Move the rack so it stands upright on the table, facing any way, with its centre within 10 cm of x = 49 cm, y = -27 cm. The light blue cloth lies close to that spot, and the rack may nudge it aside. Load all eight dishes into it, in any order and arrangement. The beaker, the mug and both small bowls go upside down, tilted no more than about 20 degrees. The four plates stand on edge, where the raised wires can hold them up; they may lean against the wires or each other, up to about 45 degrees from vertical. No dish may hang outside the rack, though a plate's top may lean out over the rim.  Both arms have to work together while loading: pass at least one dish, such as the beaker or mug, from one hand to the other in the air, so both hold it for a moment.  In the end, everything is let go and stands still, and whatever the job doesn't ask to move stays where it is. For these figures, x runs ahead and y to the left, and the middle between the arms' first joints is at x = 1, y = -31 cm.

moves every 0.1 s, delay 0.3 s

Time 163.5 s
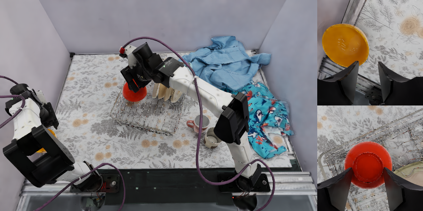C559 R468657374439565545562504578055 L379682333472594521585514551036

R499502500502500497490
R499502500502500498490
R498502499
R499502499
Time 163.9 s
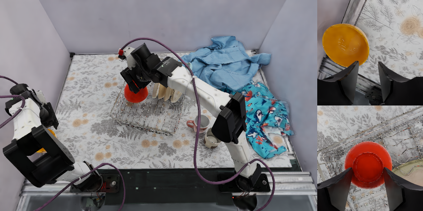C559 R469658374441567544562503578055 L379682333472594521585514551036

R499502500
R500502501
R500502501
hold
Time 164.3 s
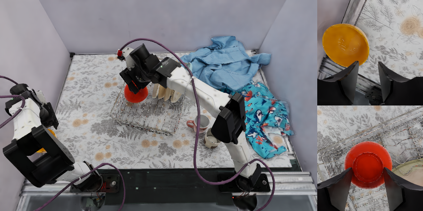C559 R469658374442567545562501579055 L379682333472594521585514551036

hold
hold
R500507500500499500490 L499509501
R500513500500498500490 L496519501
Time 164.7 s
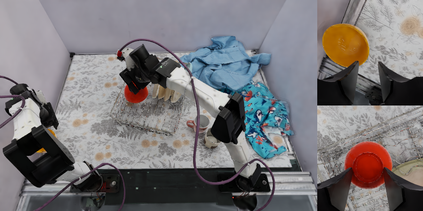C559 R469658374442568545562500579055 L379682333472594521585514551036

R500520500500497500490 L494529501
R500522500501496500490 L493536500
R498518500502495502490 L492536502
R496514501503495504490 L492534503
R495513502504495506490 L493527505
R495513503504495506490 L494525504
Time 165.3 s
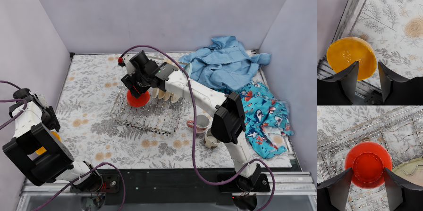C559 R470669373445571543560499580055 L378691331472594519584514552036

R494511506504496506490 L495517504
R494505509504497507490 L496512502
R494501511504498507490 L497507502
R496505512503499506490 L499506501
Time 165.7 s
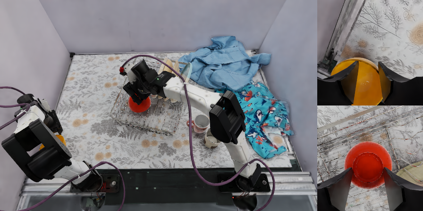C559 R470679372444572541558499582055 L377697332472594520584514552036

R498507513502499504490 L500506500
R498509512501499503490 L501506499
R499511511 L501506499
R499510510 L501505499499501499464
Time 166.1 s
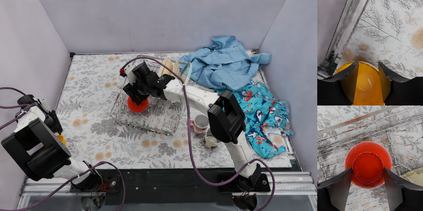C559 R468680374441568542556498583055 L376698332471593521584514552036

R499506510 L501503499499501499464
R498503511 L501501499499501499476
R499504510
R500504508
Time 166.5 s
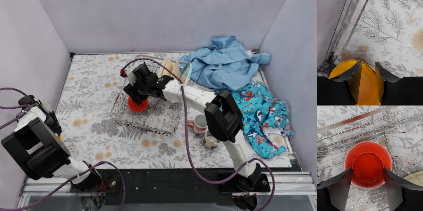C559 R468684376441568542556498583055 L376699332471593521585514551013

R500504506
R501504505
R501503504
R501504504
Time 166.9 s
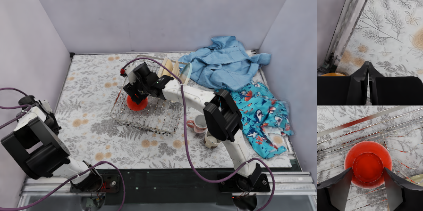C559 R467684378440567543556497583055 L376699332472594521585514551000

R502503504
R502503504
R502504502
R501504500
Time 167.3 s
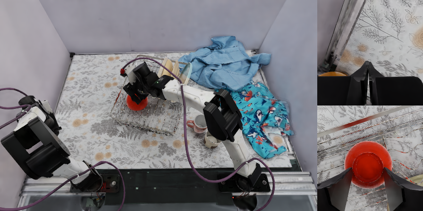C559 R467684378439567543556497583055 L376699332472594520585514551000

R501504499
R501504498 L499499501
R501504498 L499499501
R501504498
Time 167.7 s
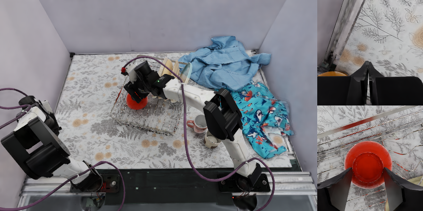C559 R467684379438566542555499583055 L376699332473594520585514551000

R502504498 L499499501
R501504498 L499499501
R502504498
R502504498 L499499501
R502504498499501499514 L499499501501500501536
R502506498499501499514 L499499501501500501536
R502505498499501499513 L499499501501500501530
R502502498
R502487498 L501488502
R502475498 L502476503
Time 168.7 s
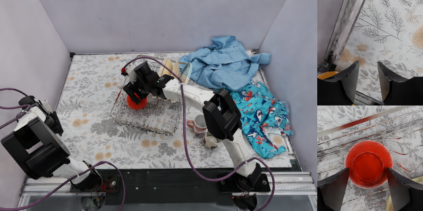C559 R467685379438566542556499583067 L376699332473594520585514551035

R500464497497503504500 L504461503501498500500
R496454498495505510500 L505448503501496501500
R491453497493507515500 L508455485500491500500
R489453496492507519500 L513469467498487498500
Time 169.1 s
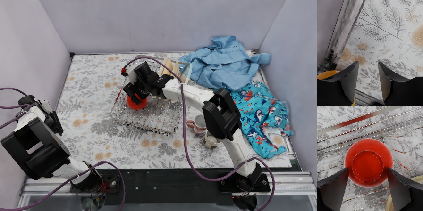C559 R467685379439568541556499583068 L376697332473594520585514551036

R488453496493507519500 L515483457496485497500
R486449495494507520500 L513493450496483497500
R485444495495507522500 L512501446495482497500
R484439495496507523500 L513506444495483496500
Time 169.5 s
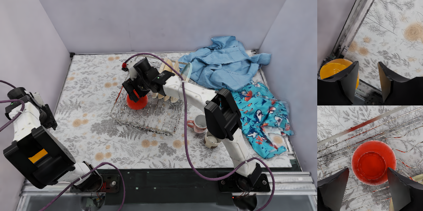C559 R466681378437567539561512578068 L376682330469592523581513557036

R485434492496509526506 L510505459495487497500
R487431488495510529506 L508504476495492498500
R492432483494511530505 L507505489495496498500
R493431481494511532500 L507507492496498497500
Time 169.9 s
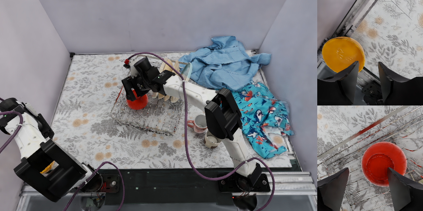C559 R463678376432564537565527571069 L378681316466592518571512569036

R498432479494511533500 L506507493496498498500
R501433478494511533500 L506507493496498498500
R506435476494510533500 L505506494496498498500
R509435476494510534500 L504504496497499498500
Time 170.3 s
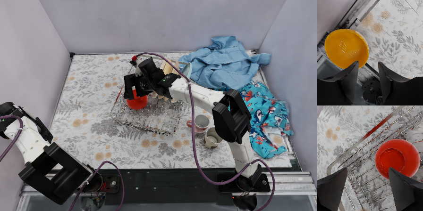C559 R464672372427556539567545559074 L378680314466593517570513571036

R515437474495510534500 L502502498
R520439473495511534500
R525441473495511534500
R528442474495512534500
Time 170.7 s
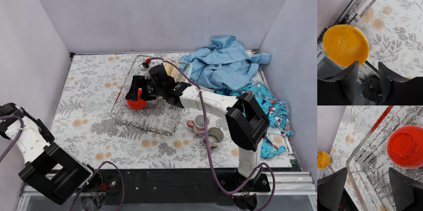C559 R469667363422545543561567542074 L380682313468594513569514572036

R519446484498509528500
R522449486499509527500
R526452486498510527500
R526460486499509522500
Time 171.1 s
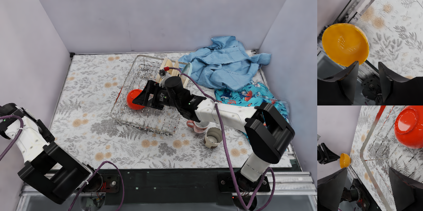C559 R478663354418533547549583527074 L380682312468594513569514571036

R530459484498510523500
R531455484499510525500
R530463485499509522500
R532464484498510523500
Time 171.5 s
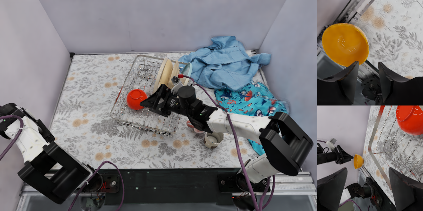C559 R484659349418525551538591518074 L380682312468594513569514571036

R529463487498510523500
R530467486498510522500
R522468491500507518500
R518469493501506516500
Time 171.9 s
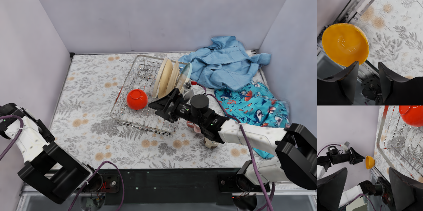C559 R492657343419518556527596509074 L380682312468594513569514571036

R516472493501505514500
R518477491500506513500
R517477492501505513500
R514477493502505512500
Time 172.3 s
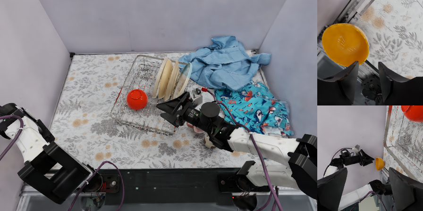C559 R498654340421511560516599503074 L380682312468594513569514571036

R512479494502504511500
R512480493502504510500
R512479493502504510500
R511479493503503510500
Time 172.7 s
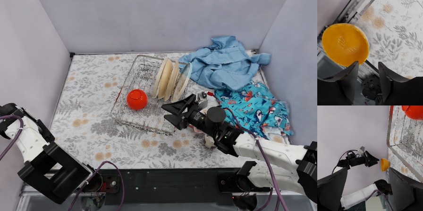C559 R502653339423509563510599499074 L380682312468594513569514571036

R508481495503502508500
R505484496503501507500
R504484497504501506500
R504484496504501505500
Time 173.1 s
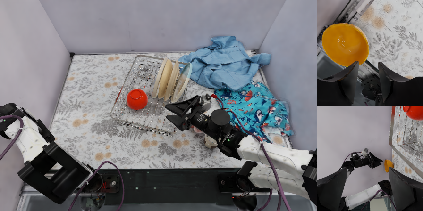C559 R505652337425506565506600497074 L380682312468594513569514571036

R503484496504501505500
R503484496504501505500
R503486497504501505500
R502490498503501504500
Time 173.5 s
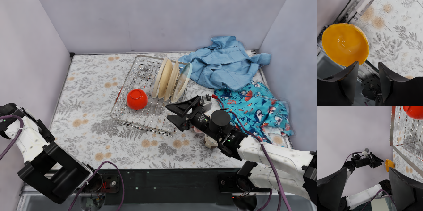C559 R505651337425506565505600496074 L380682312468594513569514571036

R500495499
R500498499
hold
hold
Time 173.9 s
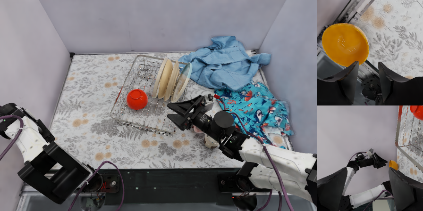C559 R506648337425501566500600500074 L380682312468594513569514571036

hold
hold
hold
L497509500
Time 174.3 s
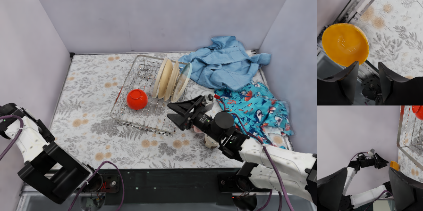C559 R506647337425500567500600500074 L380682312468594513569514571036

L495519500
L494528500
L495533498
L495526498
L493521499
L494518500
L495518499
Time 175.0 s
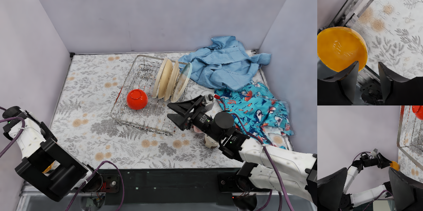C559 R506647337425500567500600500074 L379689313469594512569514571036

L497517497
L498512497
L498511497
L499511497
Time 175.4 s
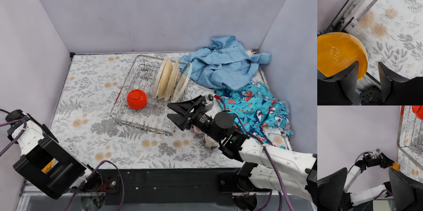C559 R506647337425500567500600500074 L378694313468594512569514571036

L500514496
L501514496
L501511496
L500508497
